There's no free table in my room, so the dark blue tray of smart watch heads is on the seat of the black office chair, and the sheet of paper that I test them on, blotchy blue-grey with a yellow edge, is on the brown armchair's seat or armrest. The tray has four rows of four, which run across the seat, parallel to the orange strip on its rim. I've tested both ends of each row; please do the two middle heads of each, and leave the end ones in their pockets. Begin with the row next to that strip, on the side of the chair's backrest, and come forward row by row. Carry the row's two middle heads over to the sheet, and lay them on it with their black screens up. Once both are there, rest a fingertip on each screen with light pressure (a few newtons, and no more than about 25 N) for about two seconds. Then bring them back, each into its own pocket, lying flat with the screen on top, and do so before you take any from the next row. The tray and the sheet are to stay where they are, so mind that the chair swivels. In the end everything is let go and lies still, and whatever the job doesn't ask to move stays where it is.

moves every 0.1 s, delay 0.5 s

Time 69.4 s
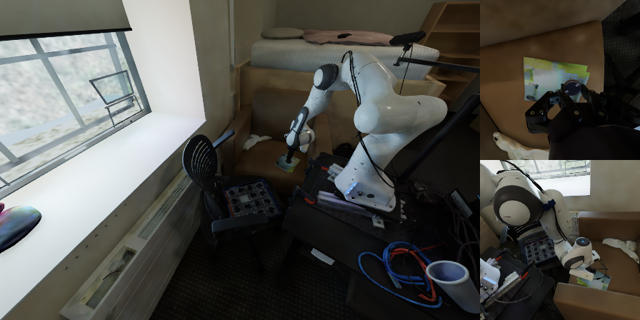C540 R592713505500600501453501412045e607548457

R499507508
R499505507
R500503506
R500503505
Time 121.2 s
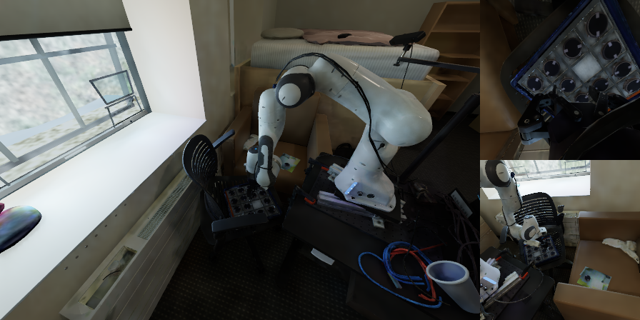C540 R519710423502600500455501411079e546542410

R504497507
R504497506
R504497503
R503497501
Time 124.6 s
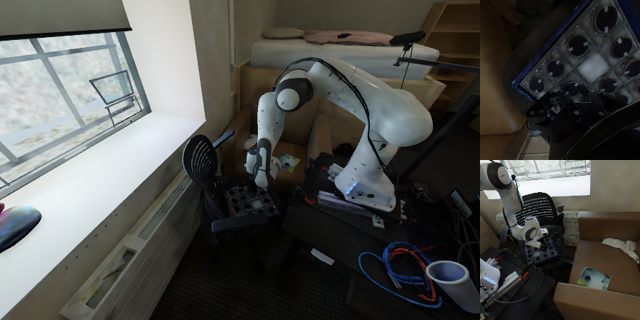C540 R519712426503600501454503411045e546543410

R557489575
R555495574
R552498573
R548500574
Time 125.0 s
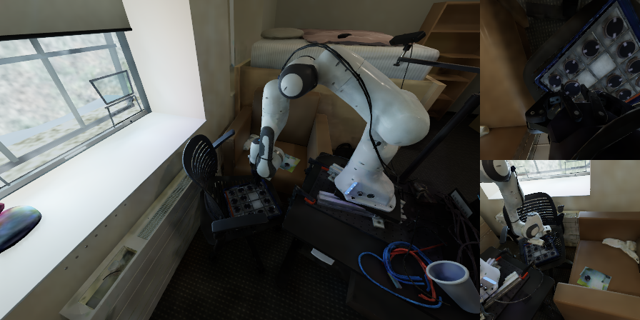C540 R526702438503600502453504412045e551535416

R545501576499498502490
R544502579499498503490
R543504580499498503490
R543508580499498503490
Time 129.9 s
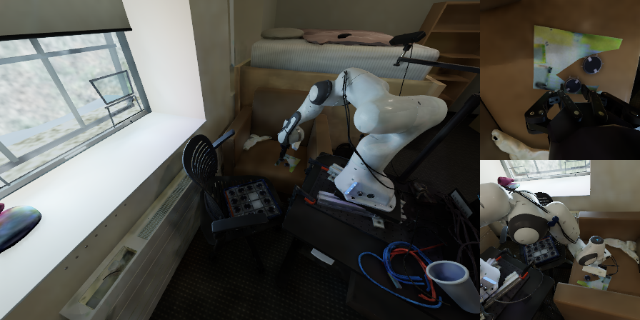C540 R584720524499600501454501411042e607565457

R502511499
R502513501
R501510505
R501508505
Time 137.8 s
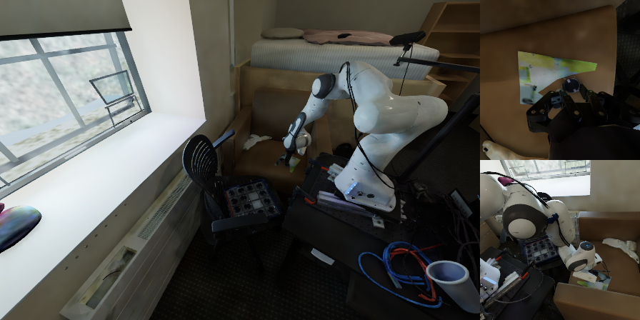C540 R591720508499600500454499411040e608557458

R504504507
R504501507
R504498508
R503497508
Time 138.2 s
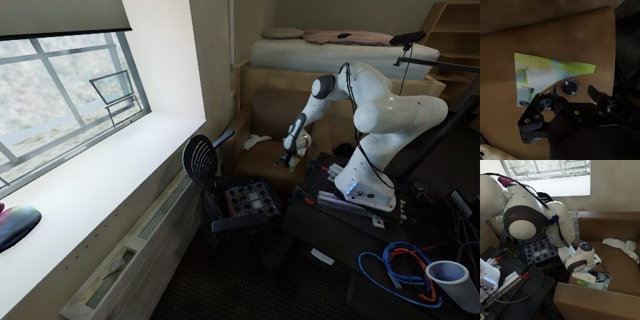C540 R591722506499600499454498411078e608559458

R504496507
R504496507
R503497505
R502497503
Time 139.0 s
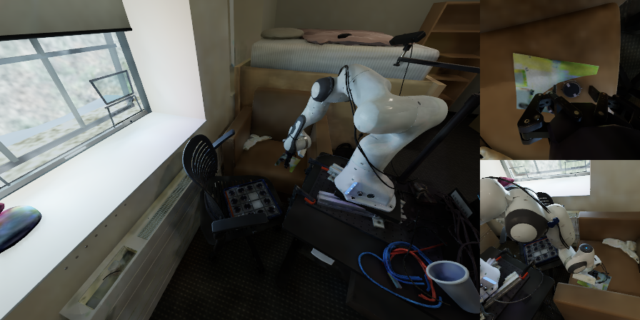C540 R592724507499600500454499411079e608561458

R501498499
R501498499
R500498499
R500498499
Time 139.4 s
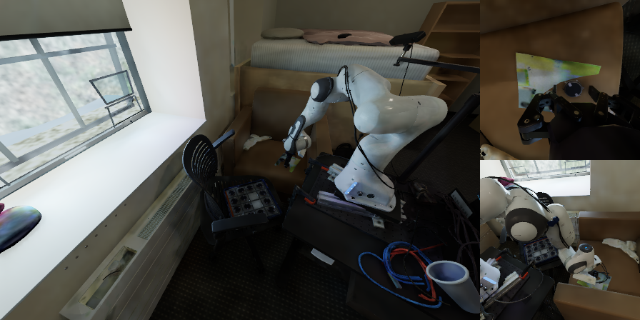C540 R592724508500600501454501411079e608561457

R500498499
R500498499
R500498499
R500499498
R500499498499501500460
R499500498499501500460
R499499499499500500460
R499499499499500500461
R499500499499500500471
R499500499499500500481
R499497499499500500481
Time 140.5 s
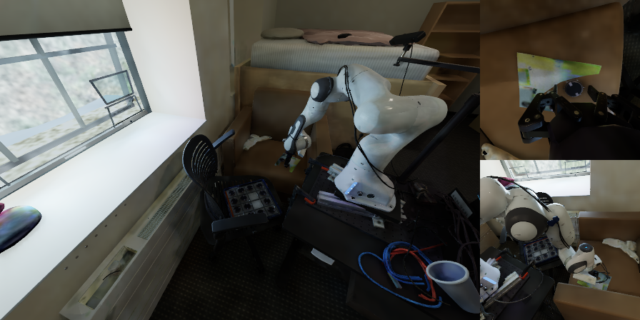C540 R592723509500600501454501411071e608561457

R499494499499500500481
R499485499
R498478498
R495463493
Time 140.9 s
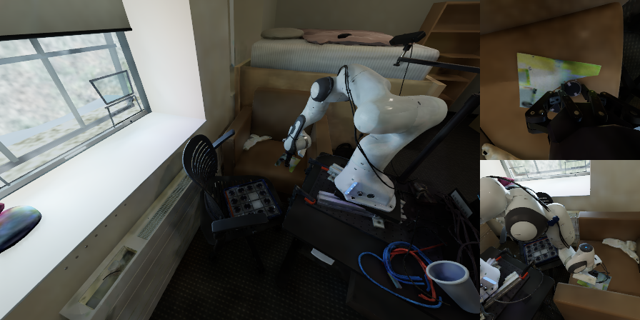C540 R592723509500600501454501411045e608560457

R492451487
R480443470
R469439454
R457448435
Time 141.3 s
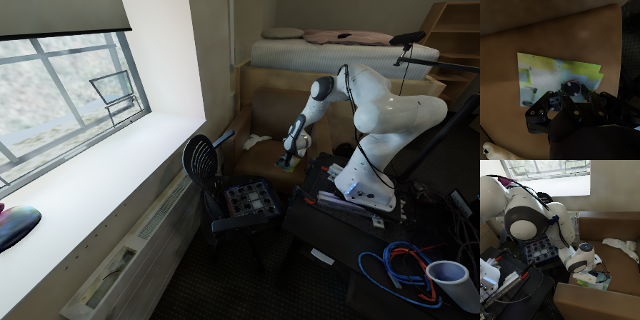C540 R592722509500600501454501411045e608558458

R451458423
R450472417
R451482417501501498490
R451489420502501498490
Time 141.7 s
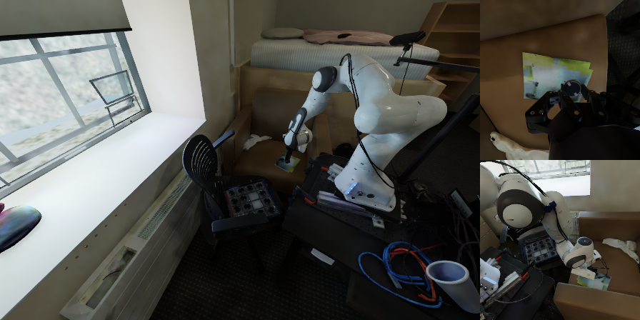C540 R589711506500600501454501411045e605548457

R451493423502501498490
R450494426503501498490
R450495429503500498490
R449495431503500498490
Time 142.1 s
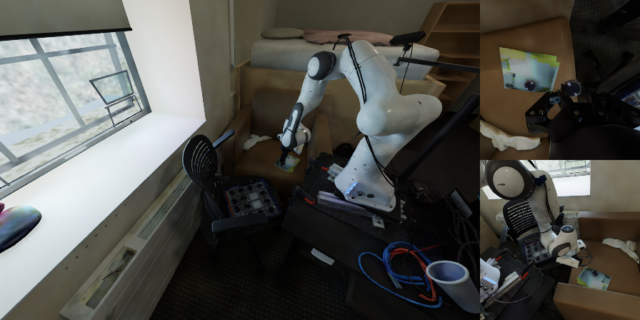C540 R573700484499600499454499411045e592534451

R448496431
R446497431
R444499430
R447503435
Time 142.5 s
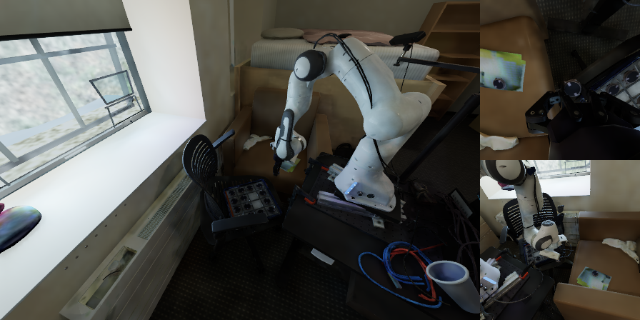C540 R558699457502600498454499411045e573531439

R450506441
R458512454
R462517465
R472524479
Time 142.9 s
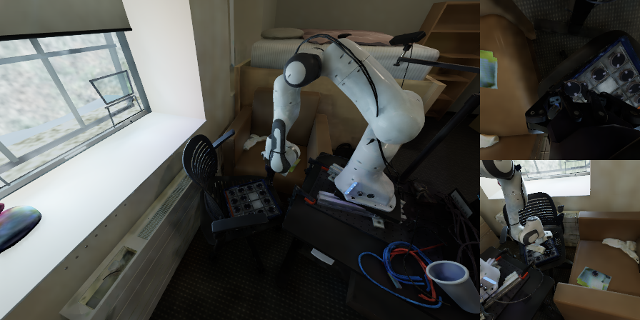C540 R543699433504600499454501411045e556530422

R479530488
R486533496
R490534500
R491532502
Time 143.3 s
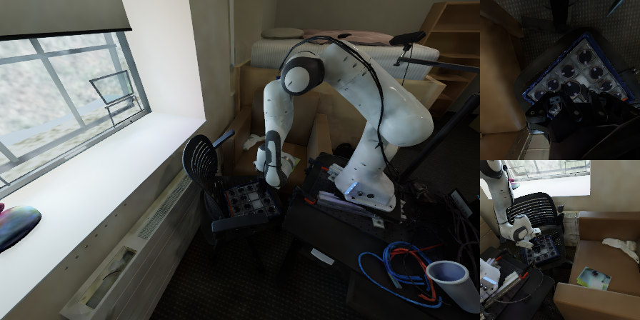C540 R531699413504600501455502411045e547530405

R491529502
R490526503
R490524503
R490522503
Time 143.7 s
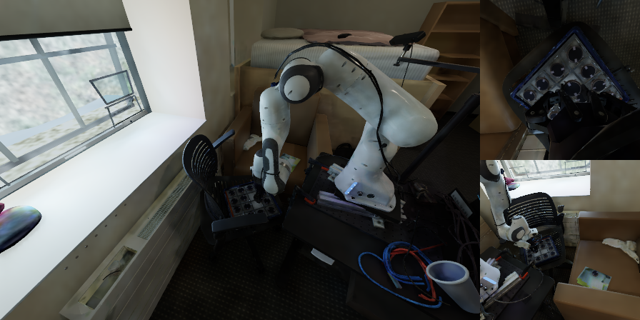C540 R527703408503600501455503411045e544534400

R491520503
R491517503
R491515503
R491513503
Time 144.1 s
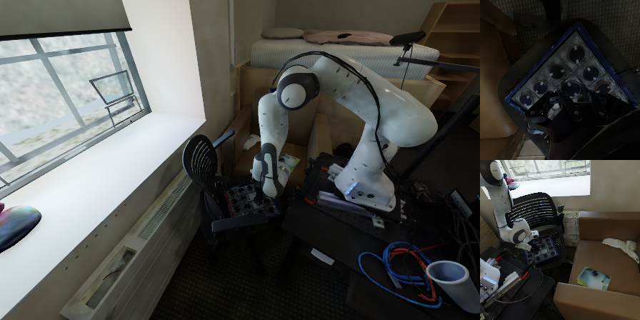C540 R527708408504600501455503411045e543539400

R491511503
R491511503
R492511503
R493510502
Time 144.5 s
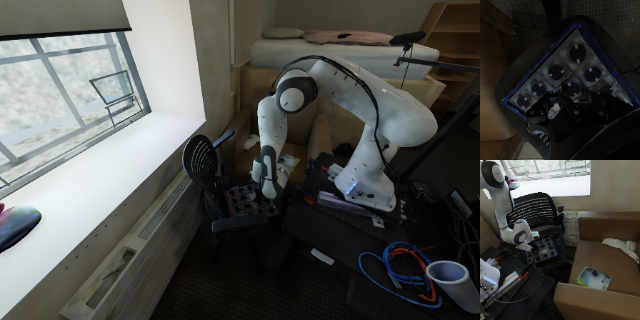C540 R527711408504600501455503411045e542542400

R496508501
R497505500
R498501499
R499499499
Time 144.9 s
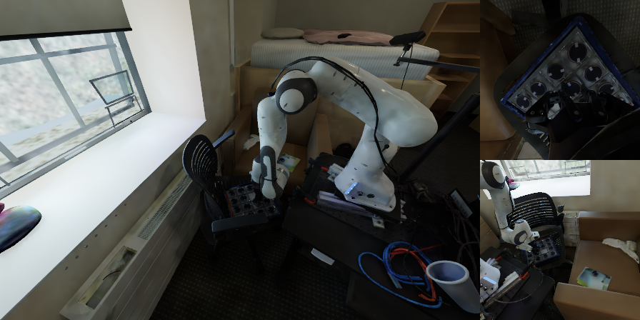C540 R526711408504600501454503411045e542543400

R499498499
hold
R501498500
R501498501
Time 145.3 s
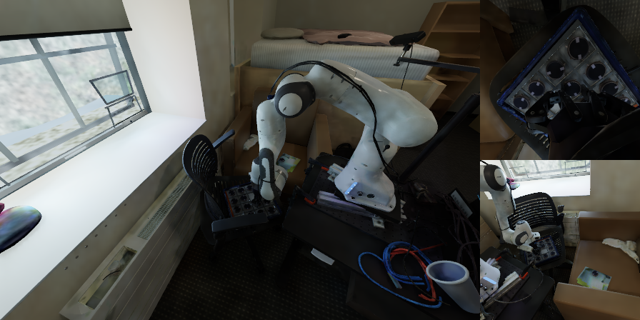C540 R525714409503600501453503412045e542546400

R501498501
R501498500
R501498500
R501498500
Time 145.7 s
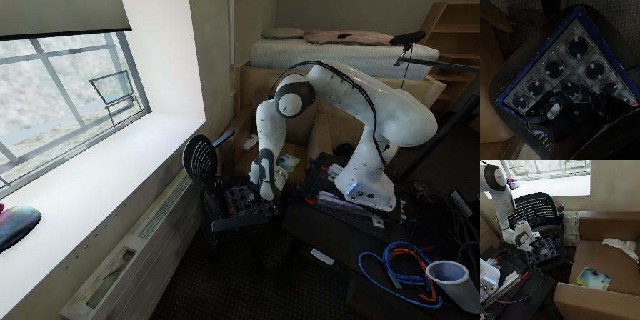C540 R524714409503600501453502412045e542546400

R501498500
R501498500500500499534
R502498499500500499534
R501495499500500499534
R501491499500500499525
R502482501500500499515
R503474503500500499506
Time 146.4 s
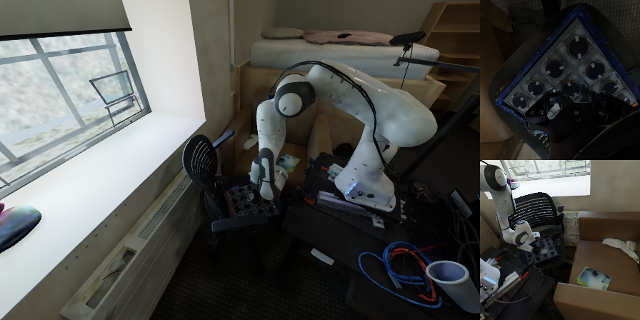C540 R524714409503600501454502411045e542546401

R511467518
R520463533
R534467556
R544472573
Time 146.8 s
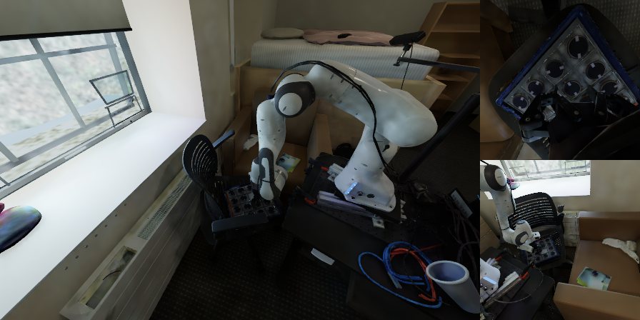C540 R524714409503600501454502411076e542545401

R550480584
R553487587499499500500
R552492586
R551495584
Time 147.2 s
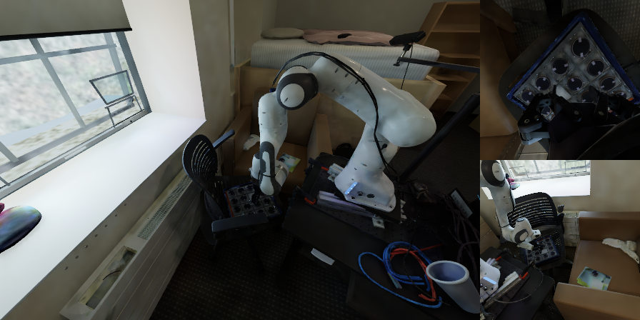C540 R526707414502600502453502412079e545539405

R547497583
R544498585498498500500
R543499586
R543500588
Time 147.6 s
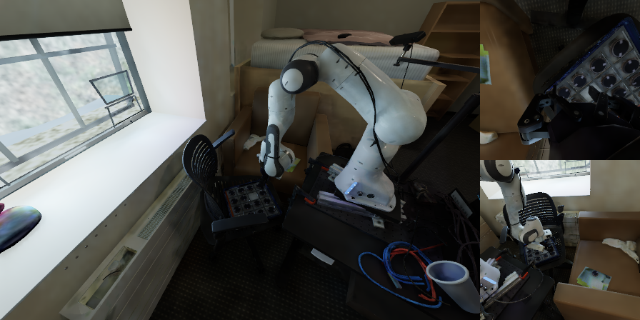C540 R540702439502600502452503412079e555534422

R544501589
R542503588498498500500
R541510587
R540518587
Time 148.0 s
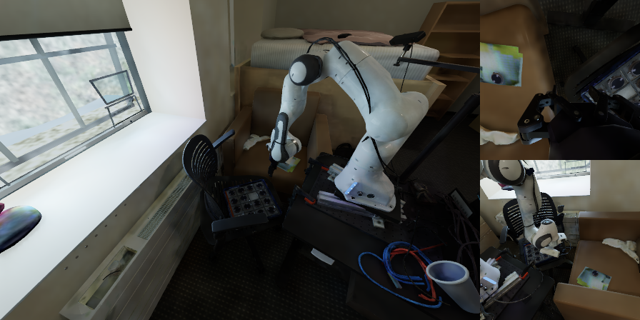C540 R555701465501600502452502412079e571533439

R537534581
R533546575
R522559557
R512566542
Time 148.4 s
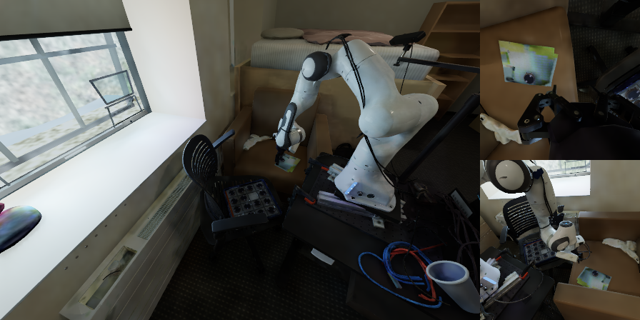C540 R570698492501600502452502412079e589534450

R503562526
R498556516
R496543510
R497532508
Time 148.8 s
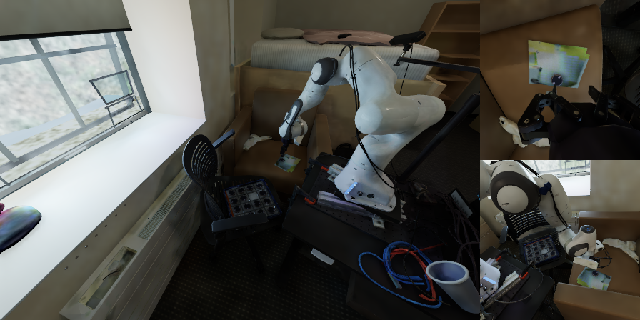C540 R583702515500600501452500412079e603543456

R498521507
R499513506
R499509504
R499507502
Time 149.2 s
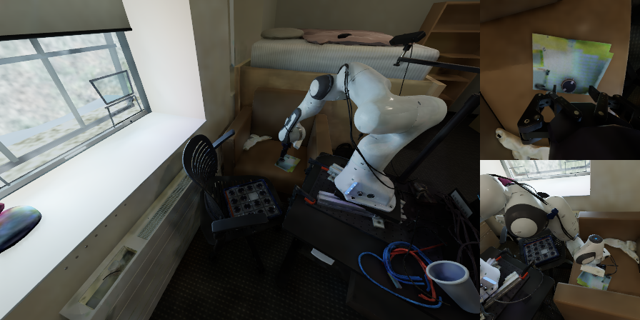C540 R585717522499600500452500412079e606559457

R499507501
R499507500
R499507500
R500505500
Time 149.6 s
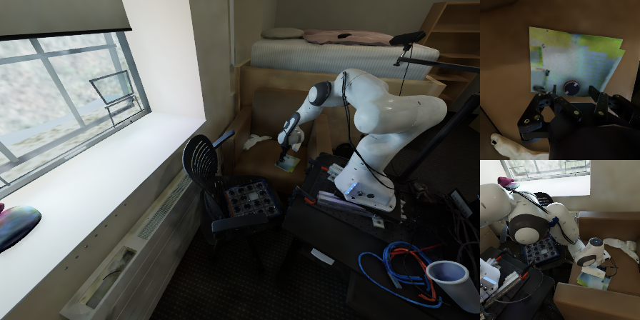C540 R585722523498600501452500412079e606566457

R500503500
hold
hold
hold
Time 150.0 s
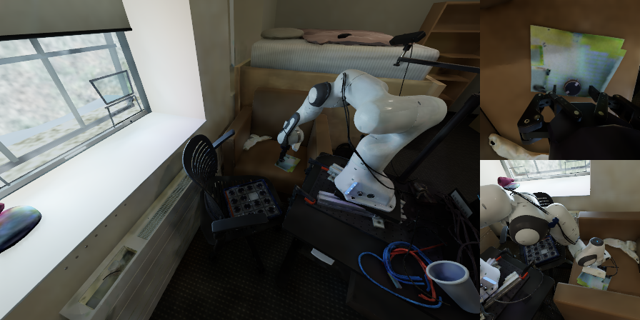C540 R585722523499600500453500412079e606567456

hold
hold
R502499499
R502499499
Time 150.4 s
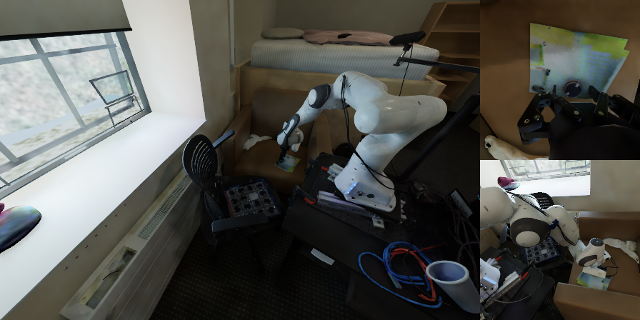C540 R585724523500600500454500411079e606569456

R502499499
R502499499
R501499499
hold
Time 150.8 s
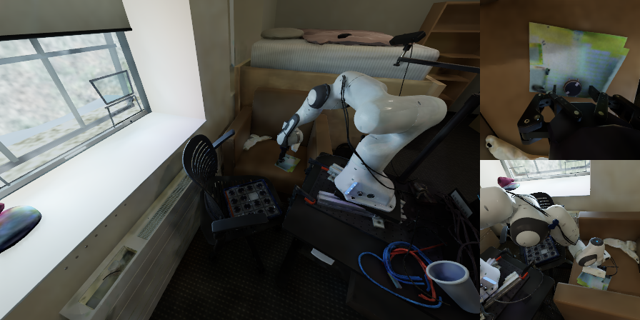C540 R584724524500600500453500412079e606569456

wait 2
R500499499500500501460
R501499500500500501460
R501499500500500501460
R501499500500500501461
R500499500500500501471
R500499500500500501480
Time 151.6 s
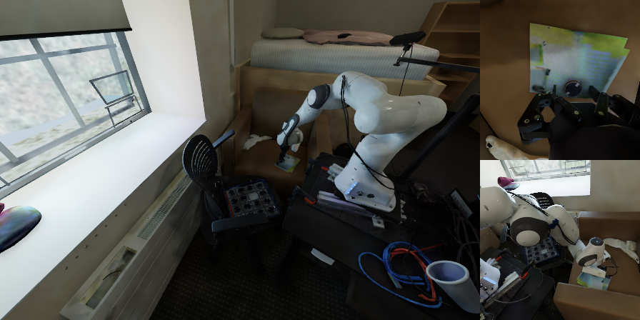C540 R584724524501600500454501411077e605569456

R500495500500500501481
R500492500500500501481
R499484499500500501481
R498477498
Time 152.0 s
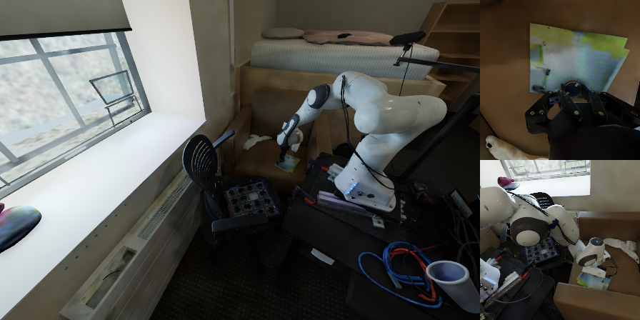C540 R585724524501600500454501411045e605569456

R494462493
R491450488
R480442470
R469438453
R457447433
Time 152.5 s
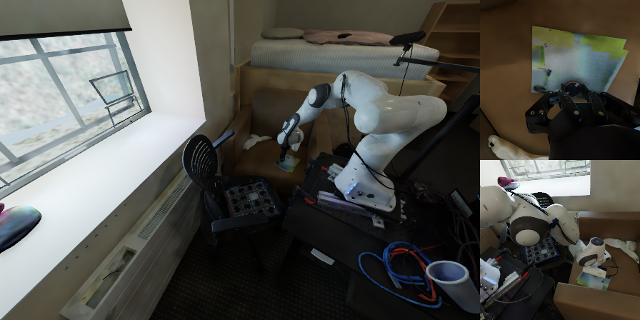C540 R585723524501600500453501412045e606568456

R450456419
R448470412500500498490
R450480411
R452487414501501497490
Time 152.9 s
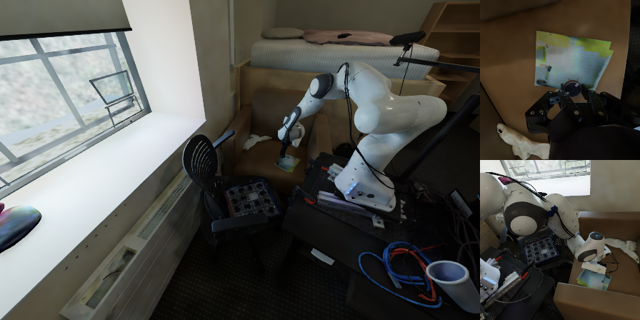C540 R583711522500600501453500412045e604555457

R452490418502501498490
R452491422502502498490
R452491425503502498490
R451492427503502499490
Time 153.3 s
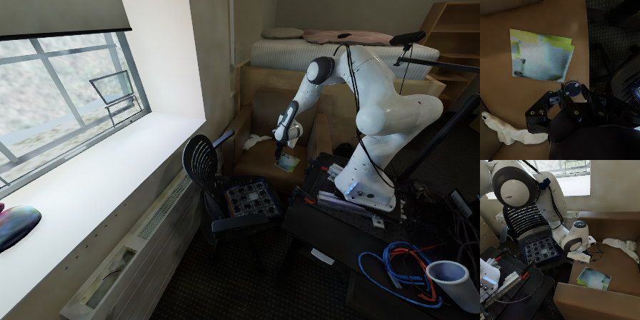C540 R567701500499600499454499411045e594539453

R450492429503502499490
R449494430503502499490
R449496431503502499490
R452500437503502499490
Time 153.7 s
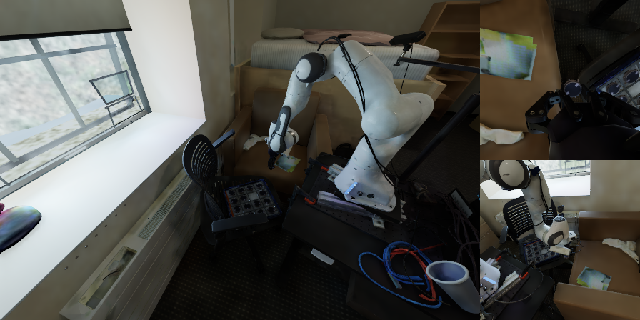C540 R552700473502600498455499411045e577533443

R455504443503502500490
R463509456503502501490
R470515466503502501490
R478521481502503501490
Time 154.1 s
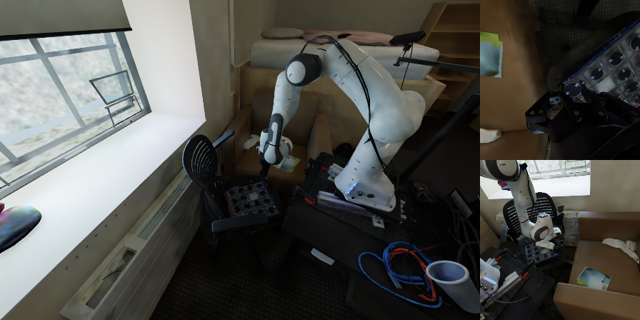C540 R537700448503600498455500411045e561531429

R483527492502503501490
R487529501502503502490
R489530506502502502490
R490528507502502502490
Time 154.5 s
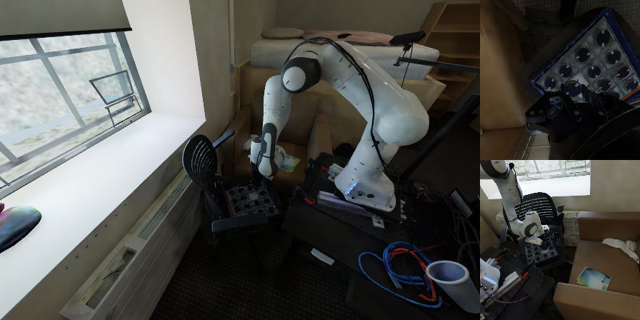C540 R525700428505600499456501410045e550532414

R490526507502502502490
R490524507502502502490
R490522507502502502490
R490520507502502503490
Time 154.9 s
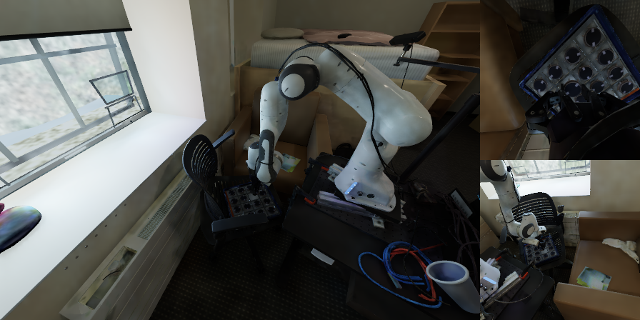C540 R522704423505600499455501411045e547535409

R490518507502502503490
R490515507502502503490
R490512507502502502490
R490510507502502502490
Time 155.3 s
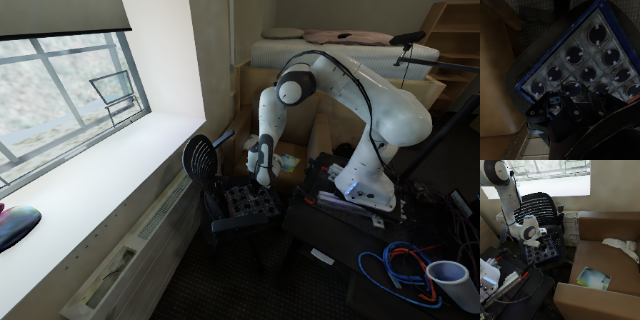C540 R522709423506600499455501411045e546540410

R490509507502502502490
R491509506502502502490
R492509506502502502490
R493508505
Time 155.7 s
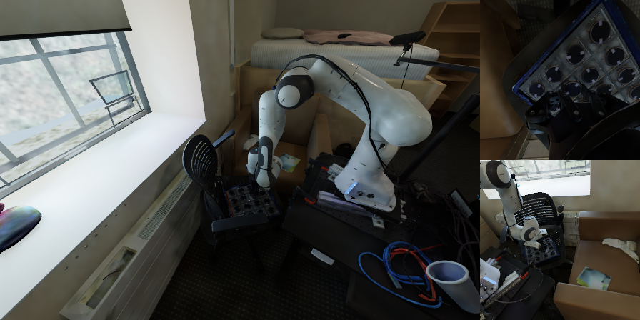C540 R522711423505600499455501411045e546543410

R495507503
R497504501
hold
hold
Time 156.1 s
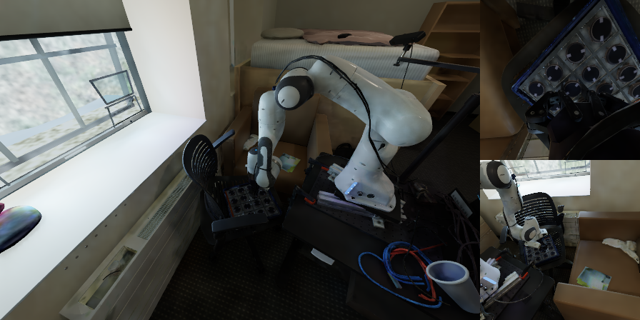C540 R521712423505600499454502411045e546544410

R501498501
R501497501
R501497500
R501498500
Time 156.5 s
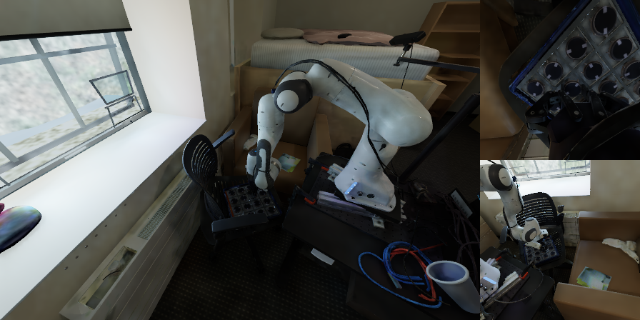C540 R520714424503600500453502412045e545546409

R501498499
R501498499
R501498499
R501498499
